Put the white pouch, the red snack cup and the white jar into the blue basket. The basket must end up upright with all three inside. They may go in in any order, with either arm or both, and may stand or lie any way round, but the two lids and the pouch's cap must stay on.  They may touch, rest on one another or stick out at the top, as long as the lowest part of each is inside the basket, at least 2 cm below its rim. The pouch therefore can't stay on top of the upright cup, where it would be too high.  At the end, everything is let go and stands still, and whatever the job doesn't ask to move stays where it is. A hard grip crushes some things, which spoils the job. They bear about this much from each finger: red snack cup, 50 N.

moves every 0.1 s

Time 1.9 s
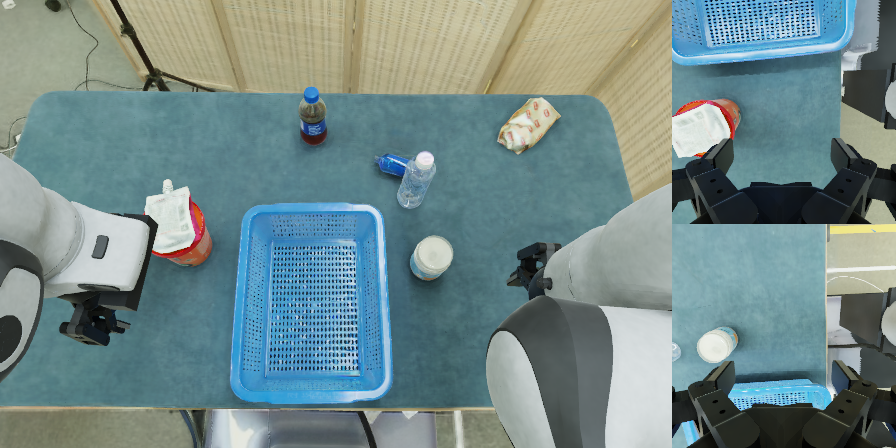C568 R559636269500600500493500400085e549552151 L434637279501600501491501400085e425551162

L498505511500504500500
L495509522499508501500
L491518543499519501460
L490522555499528500460
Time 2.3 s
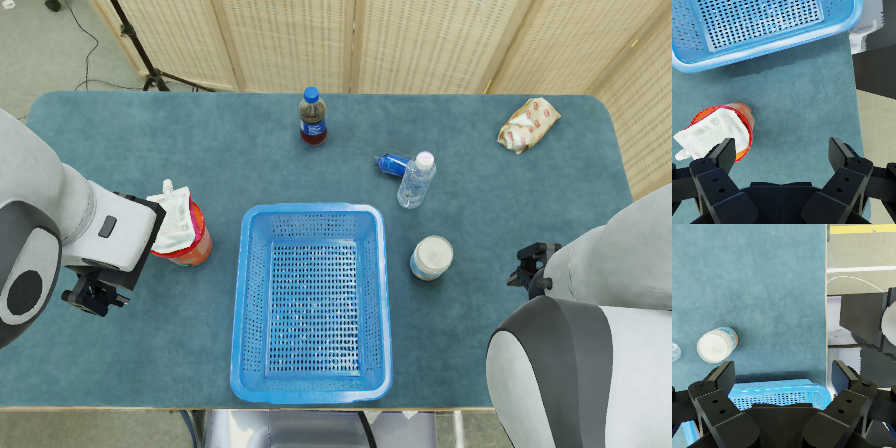C568 R559636269500600500493500400085e549552151 L432642291500600500470500405076e425547175

L488524560500532499460
L487522557500536500464
L489520556500537500474
L489522557499537500483
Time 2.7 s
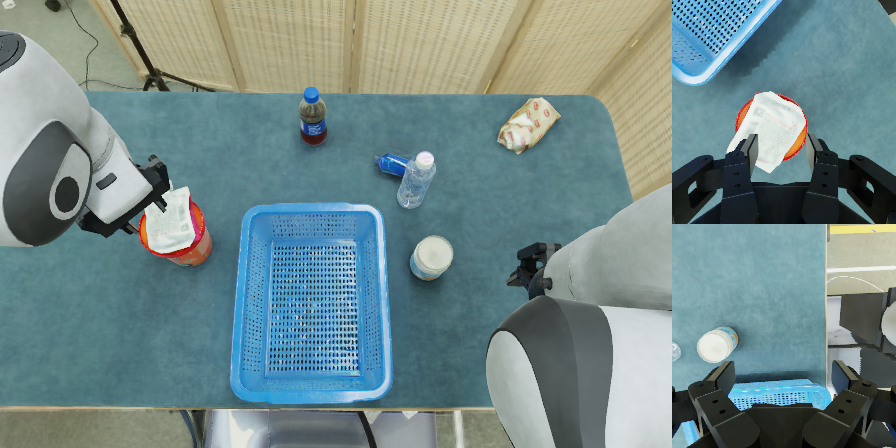C568 R559636269500600500493500400085e549552151 L427652314499600500424500434039e425544203

L489523558500533499493
L489522557500529499500
L492516542500519500500
L495511530500511500500
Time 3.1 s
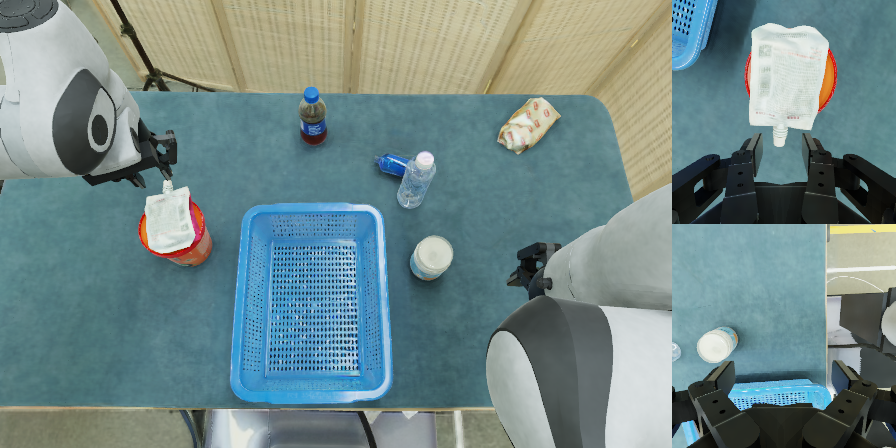C568 R559636269500600500493500400085e549552151 L423660334499600500407500464036e428549225

L498504513500505499500
L499500504
hold
hold
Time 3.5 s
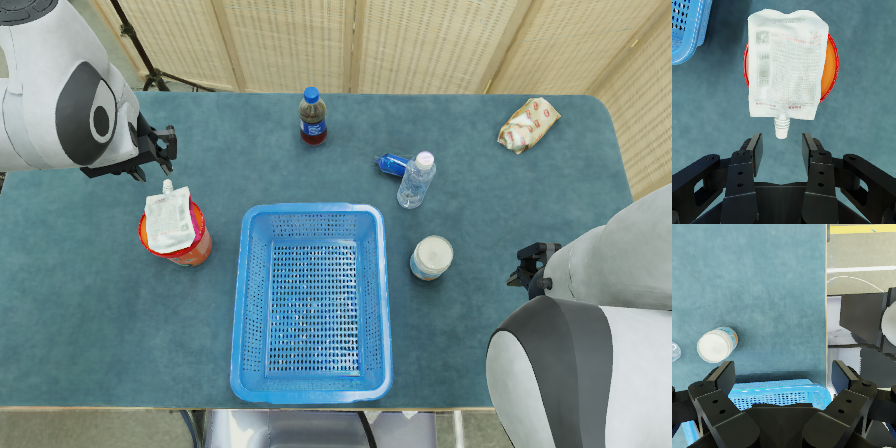C568 R559636269500600500493500400085e549552152 L423661337500600500405500468036e429550228

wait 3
R498508507 L500511504
R496515514 L499523509500502500500
R492529528 L499536511
R489536536 L500539508
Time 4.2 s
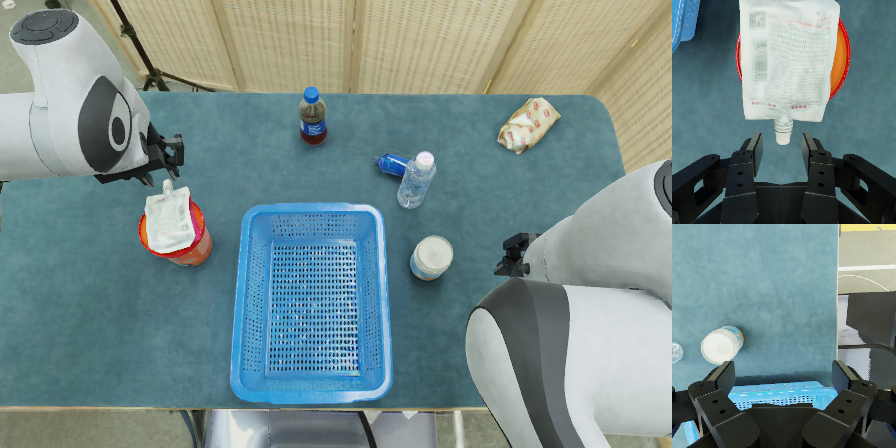C568 R557644276500600500493500400085e550548161 L423672339500600500405500470036e430553234

R488541542 L500528504
R488542542 L500518502
R488541543 L499506501500501500464
R487542543 L500502501500501500464
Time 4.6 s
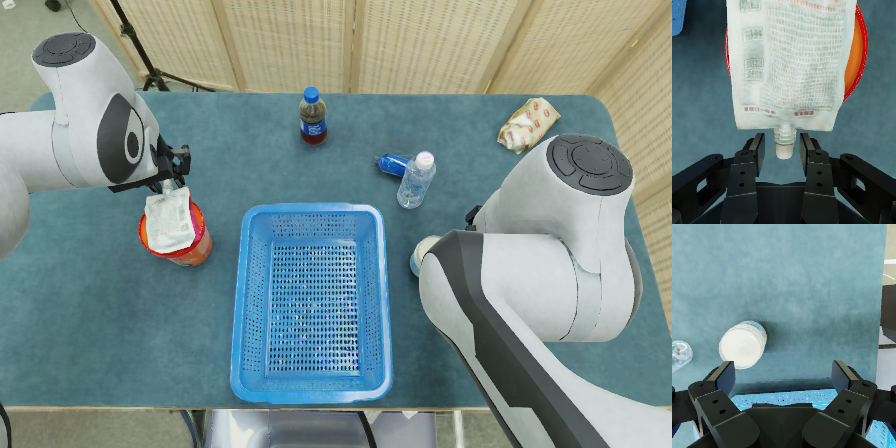C568 R552662293500600500493500400085e551544188 L423678339500600500404500470027e430555238

R488539541 L500500501500500500468
R490537538 L500500501500500500478
R493526528 L500501501500500500485
R495518520 L500501501500500500485
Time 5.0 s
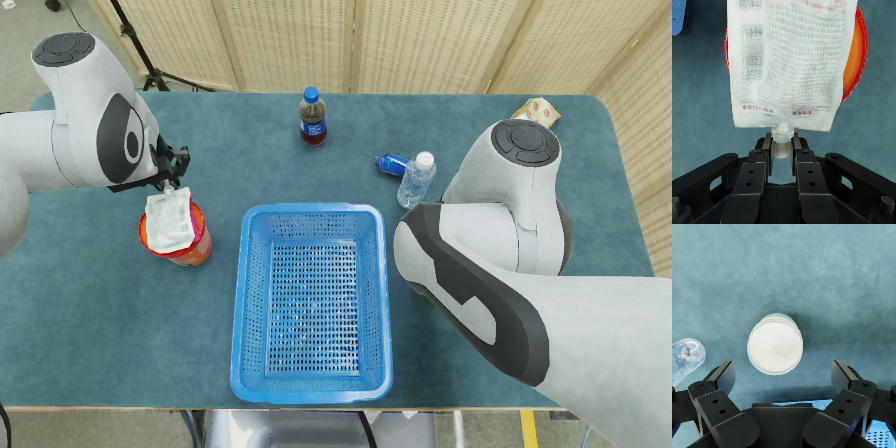C568 R549676307499600499493499400085e552547209 L423678339500600500404500471015e430555237

R498506508 L500491501500500500485
R499501502 L500480501
L500473500
L499474498
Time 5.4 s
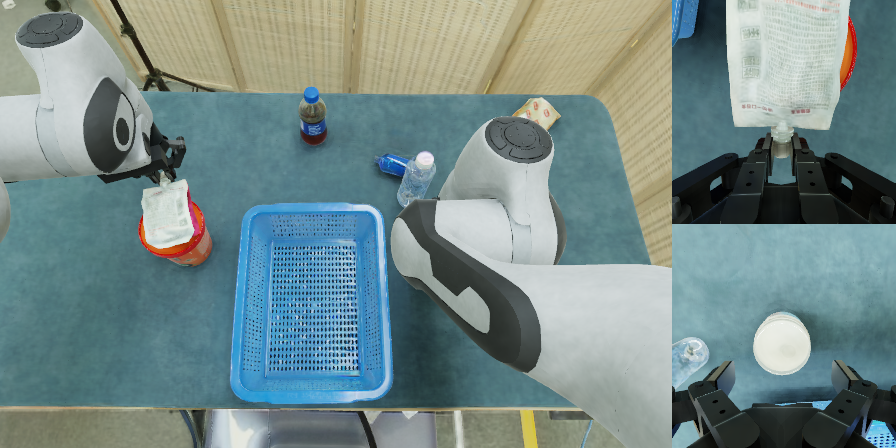C568 R548677308499600500493500400085e552547212 L423670340501600500404501471014e430553235

L498488499
L499498499
L499502500
hold
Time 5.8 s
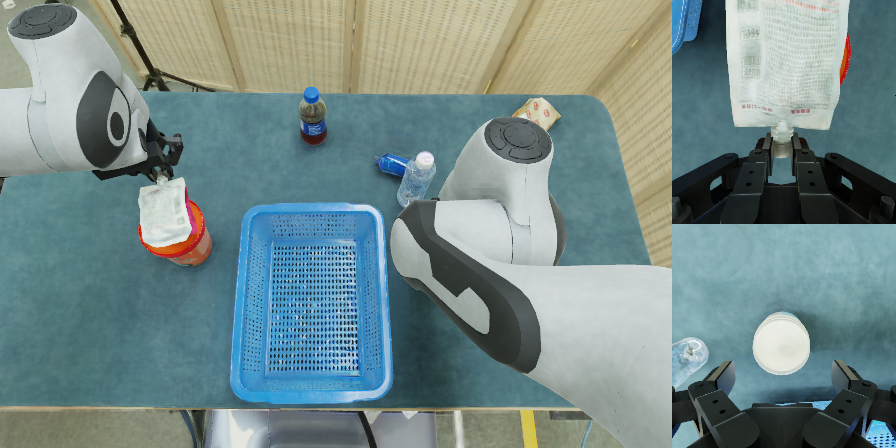C568 R548677308500600499493499400085e552548212 L423669340501600499404500471014e430552233

hold
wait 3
R504513502 L510500492500501500490
R508526503 L521500484500502500490
R507540503 L540499470501504500490
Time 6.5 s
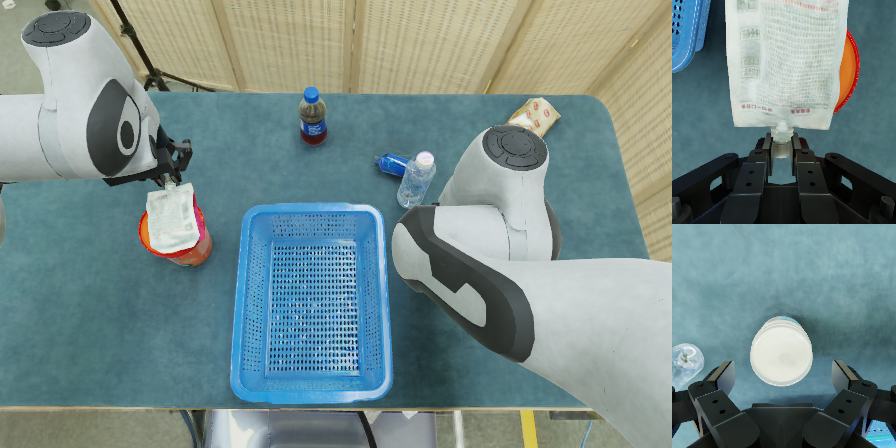C568 R550684308500600499493499400085e552549216 L429669335500600499404500473014e430551230

R503544503 L549499462501506500490
R499531502 L554500456500508500490
R500520502 L553500457500509500490
R501506502501500499460 L553499459501509500490
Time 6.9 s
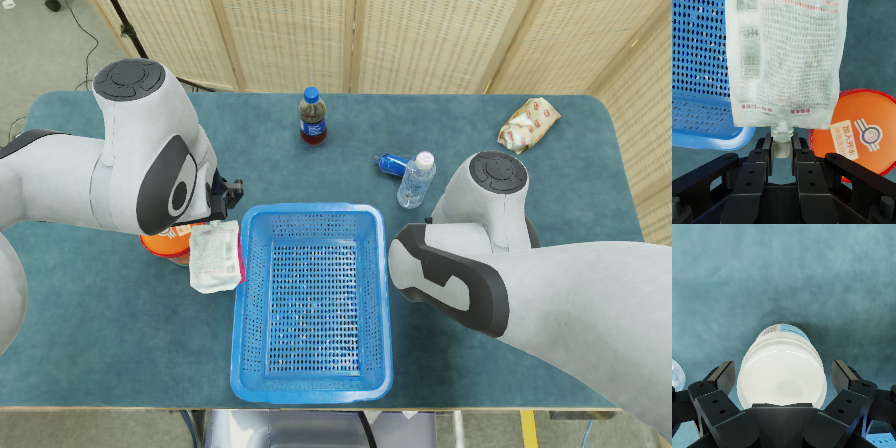C568 R550696309500600499493499400083e553553225 L452669318500600499401500486014e432547218

R501502502501500499460 L554499458501509500490
R500501501500500500460 L553503458500508500490
R501501500500500500460 L551507460500507500490
R501501501500500500460 L542522467500505500490
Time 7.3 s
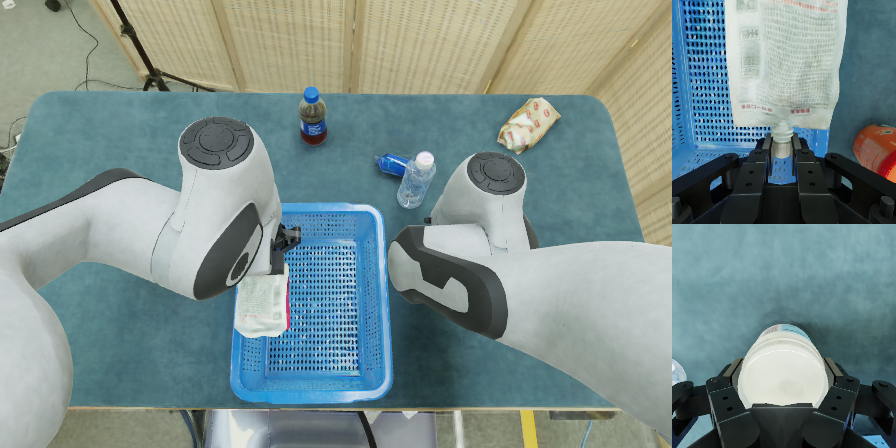C568 R550696309500600500493500400067e553553225 L474671301500600500400500498014e434545211

R501501501500500500460 L535534473501503500490
R501492501500500500460 L521553484
R501483501 L513563492
R500467500 L505560497
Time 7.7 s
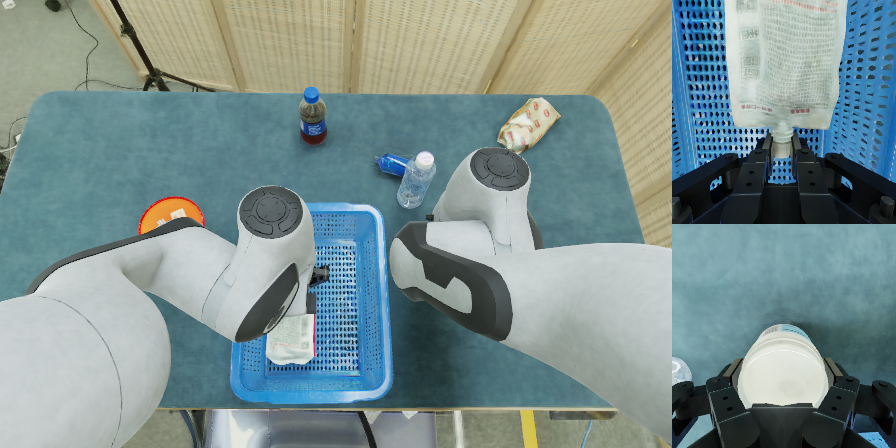C568 R551693309501600500493500400067e553552224 L482690293500600500400500499014e440548220

R499458499 L504549499
R498464499 L503529500
R498475499 L501518501
R499491500 L500507501
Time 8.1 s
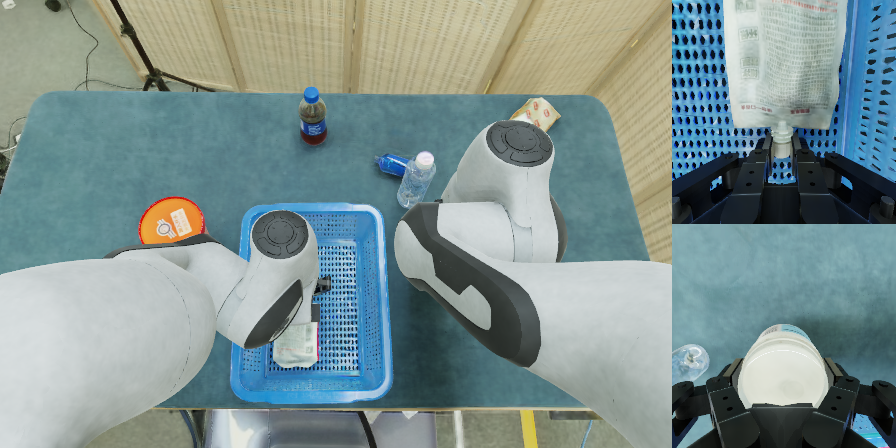C568 R550679309501600500493500400067e552548213 L483705293500600500400500499014e446554232

R499497500
L500500500500500500518
L500500500500500500518
L499500500500500500518
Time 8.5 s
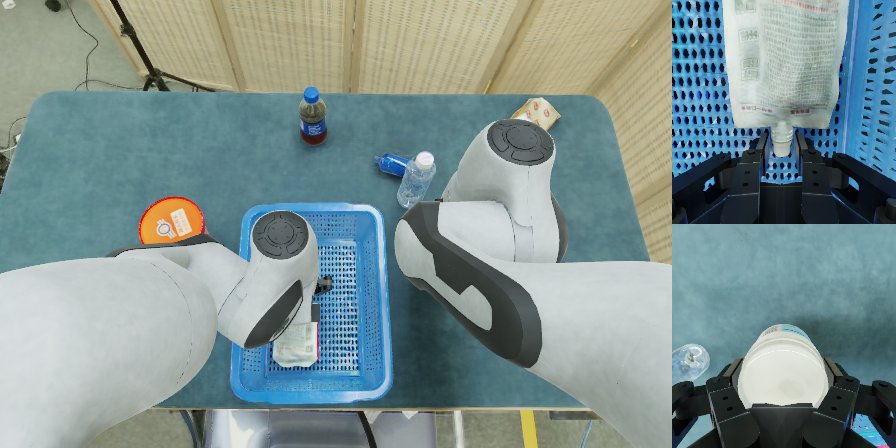C568 R550679309501600500493500400067e552548213 L483705293500600500400500499023e446554232

L499500500500500500509
hold
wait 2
L500486500
L499473500
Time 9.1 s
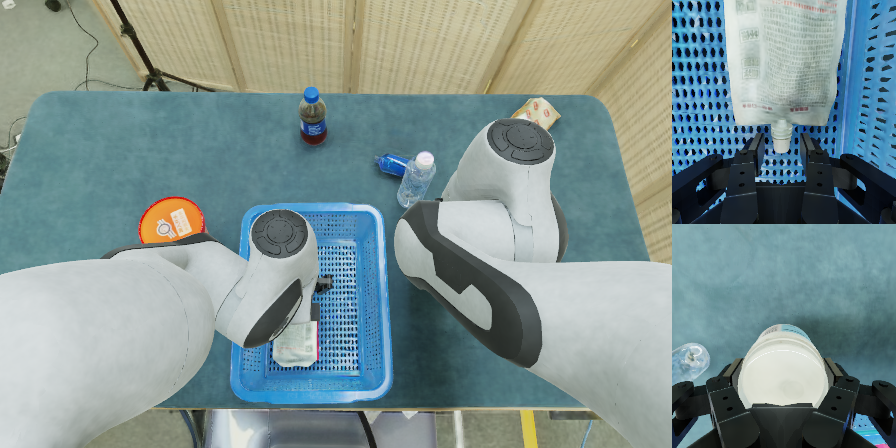C568 R550679309500600500493500400067e552548213 L483702294500600501400500499032e445553229

L496450501
L494439501
L489434505499500500493
L486435507499500500493
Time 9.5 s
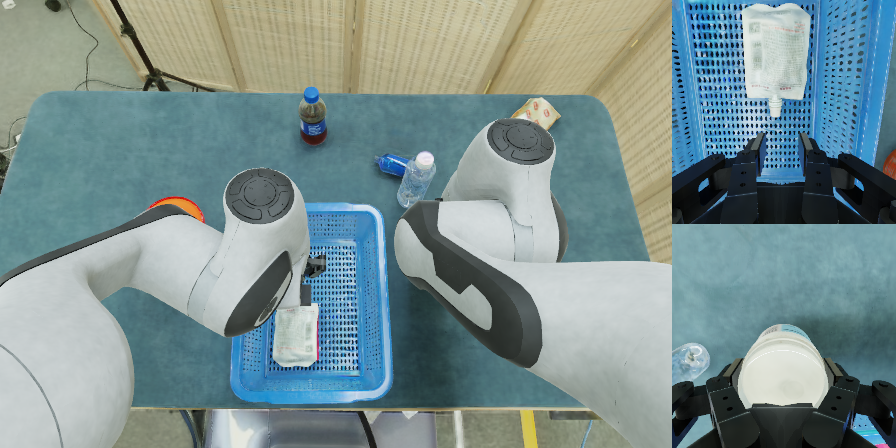C568 R550678309500600500493500400067e552548212 L480677296500600501400500499028e436546212

R491492497 L472453516
R482484495 L461468522
R466469489 L448492530
R457462486 L445501534
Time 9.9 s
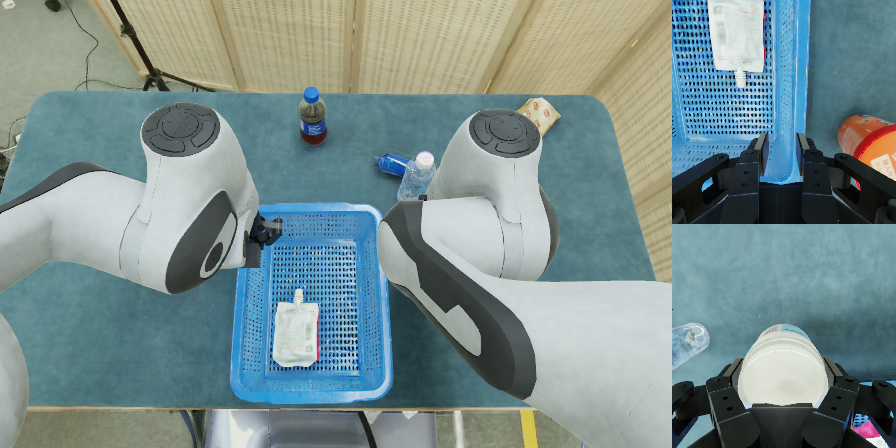C568 R540670306500600500493500400067e550546206 L462666306500600501400500499025e431544207

R449463483 L446508535
R446469483 L449509535
R443486483 L463508526
R442497483 L474506518
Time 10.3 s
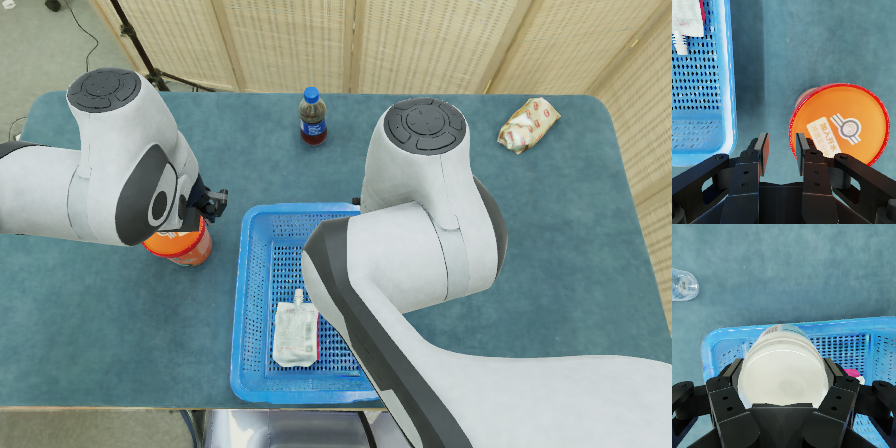C568 R517659299500600500494500400067e547544197 L442669319499600500400499499025e430546216

R453521486 L492503508
R465537491 L499500503
R482558498 L503500500
R490565500 L502500500
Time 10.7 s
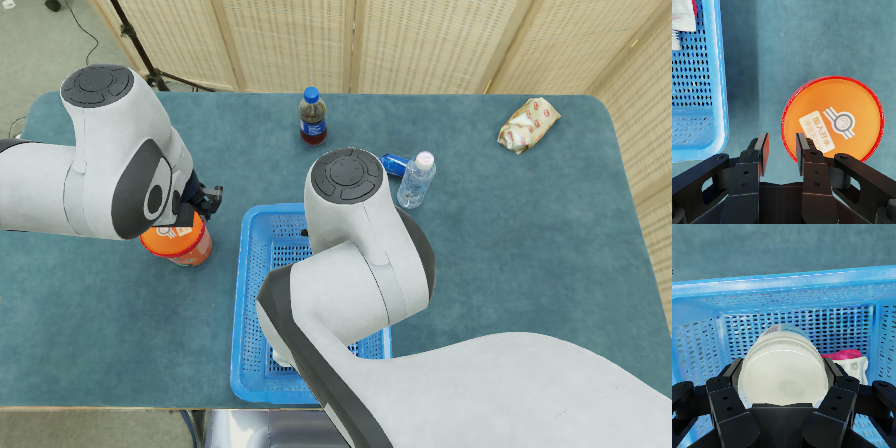C568 R503676295500600499493499400067e544546206 L440669320500600500400500500025e430547218

R495557501
R497546502
R498528503
R499520502
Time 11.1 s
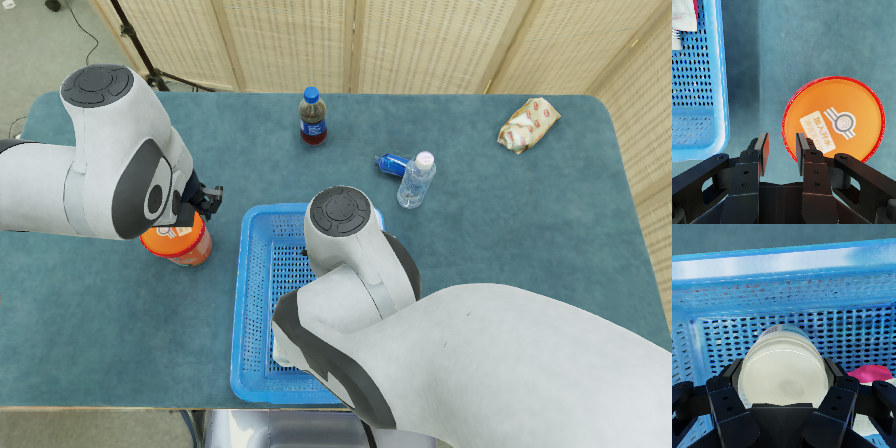C568 R502693295500600499493499400067e542551220 L440669320500600500400500499025e430547218

R499508502
R500502502
R501501501500500500518
R500501501500500500518
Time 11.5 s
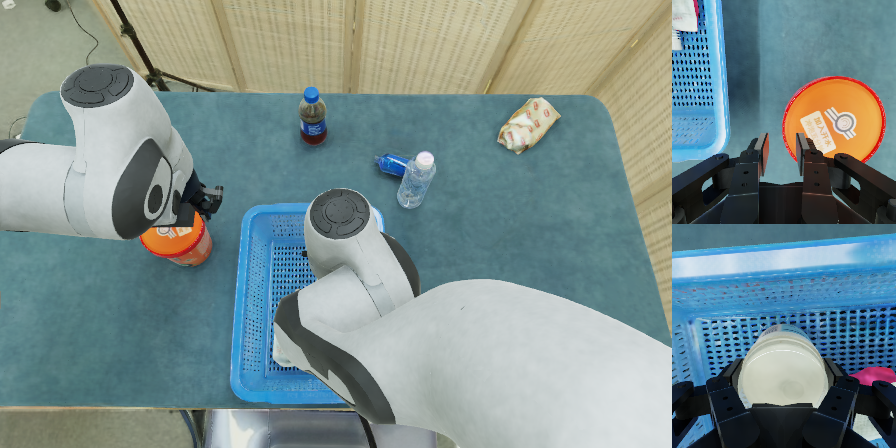C568 R502694295500600500493500400070e542552221 L440669320500600500400500499025e430547218

R500501500500500500518
R500501500500500500512
hold
hold
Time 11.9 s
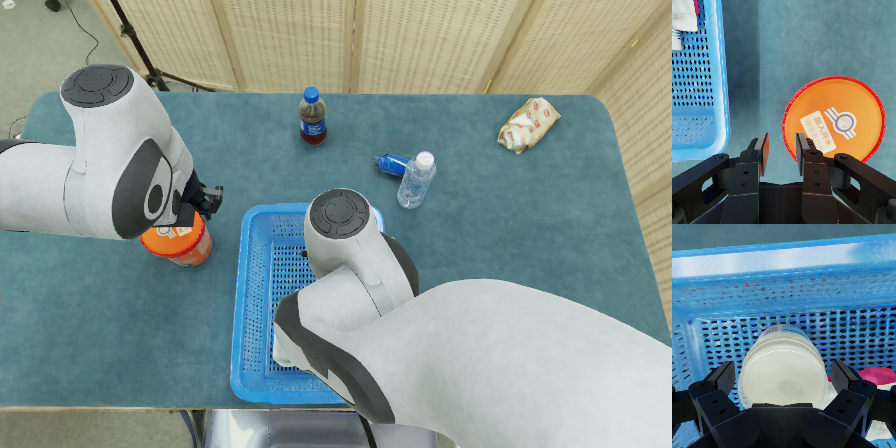C568 R502694295500600500493500400085e542551220 L441669320500600500400500499025e430547219

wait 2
R501488500 L500513500
R502476500 L500526500
R513455498 L500527500
R522444496 L500518500
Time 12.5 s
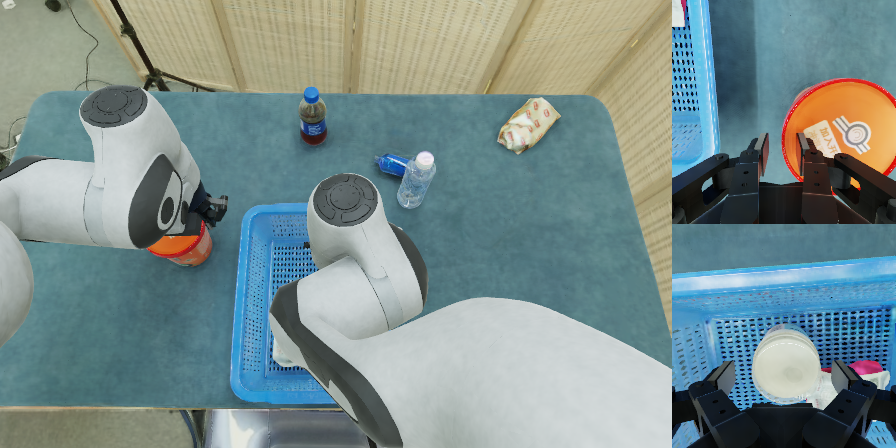C568 R505682296500600500493500400085e543548211 L440678320500600500400500499025e431548223

R534442494 L500503500
R538446493
R545453492 L500501500500500500475
R549455493 L500501500500500500475
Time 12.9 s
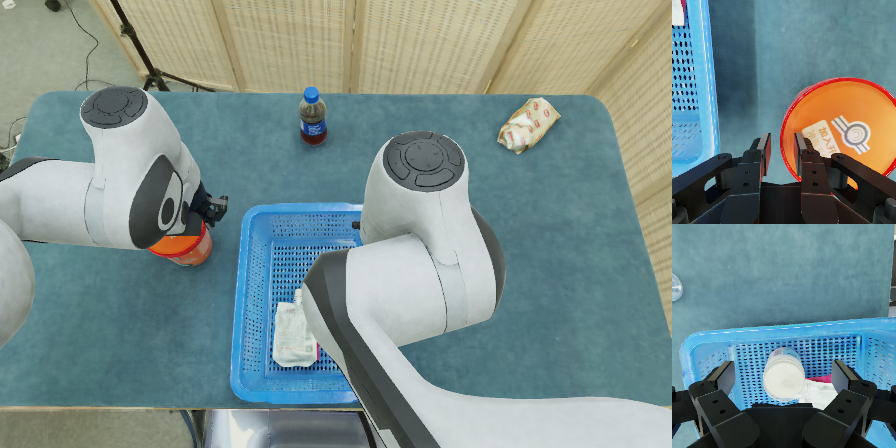C568 R522660293500600500493500400085e548544190 L440678320500600500400500499017e431548223

R555466492 L500502499500500500478
R559476492 L500502499500500500488
R562491491 L500502499500500500495
R561498492 L500502499500500500495
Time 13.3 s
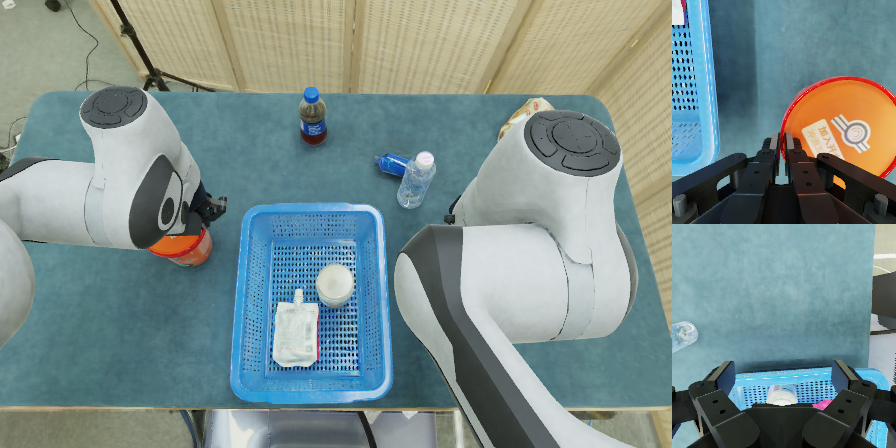C568 R544651291500600500493500400085e550544180 L440678320500600500400500499005e431548223

R545500494 L500486499
R531500496 L500471499
R512499498 L500458499
R504499498 L499458499
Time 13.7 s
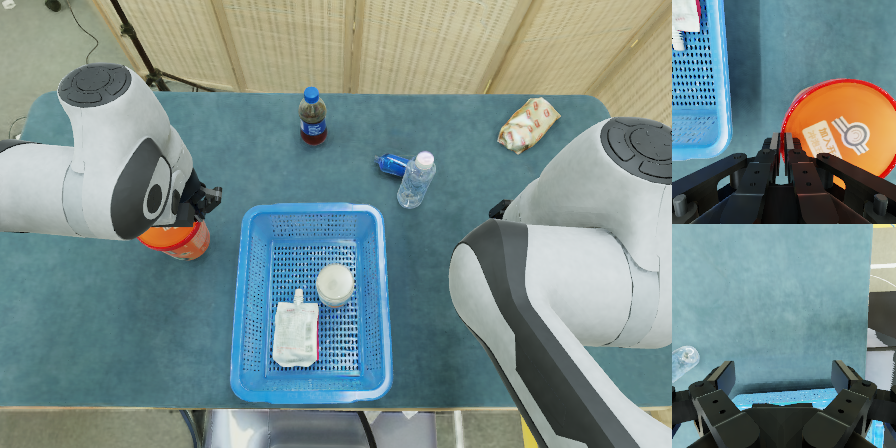C568 R559651289500600500493500400085e552544178 L441669320501600501400501500004e430546217

L499479500
L499494500
hold
L499498501
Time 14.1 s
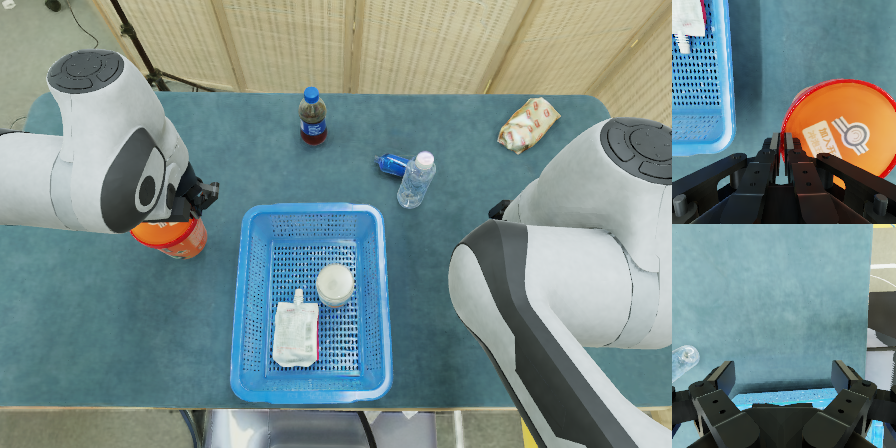C568 R558651289500600500493500400085e551544178 L441664319500600500400500500004e429546215

L499497501
L499497501
L499498500
hold
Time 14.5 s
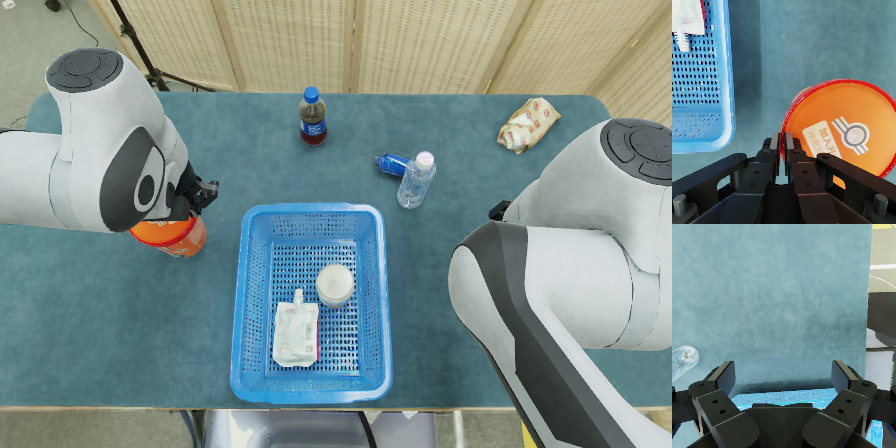C568 R559651289500600500493500400085e551544178 L441664320500600500400500499004e429546215

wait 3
L506490499
L513481498
L527466496
L536460494
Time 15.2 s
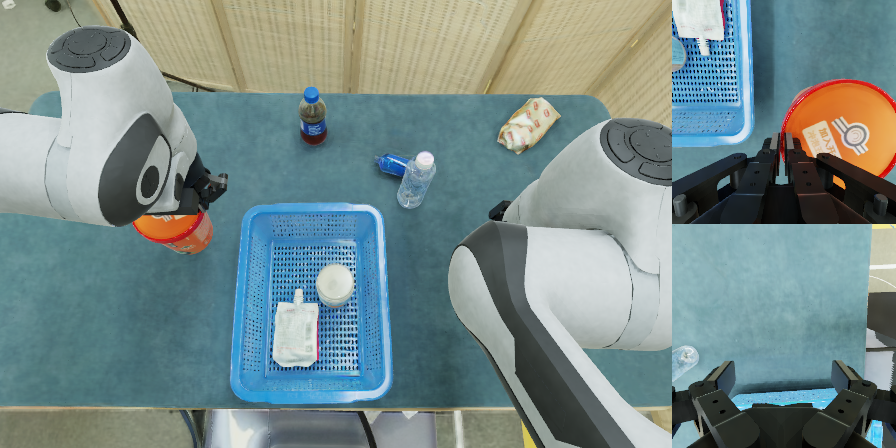C568 R559651289500600500493500400085e551544178 L448654318500600501400500499004e429545210

L547464492
L553472492
L559487492
L562495491
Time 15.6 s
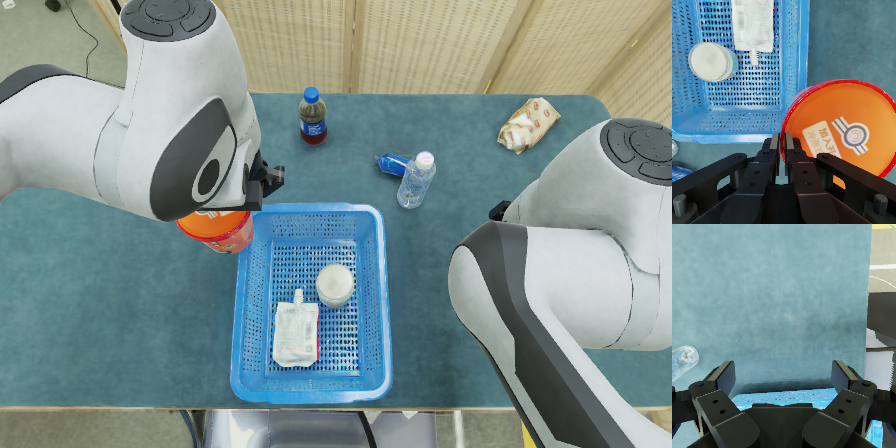C568 R559651289500600500493500400085e551544178 L471643314500600501400500500004e432544206

L559505492
L555510493
L543523496
L534534497
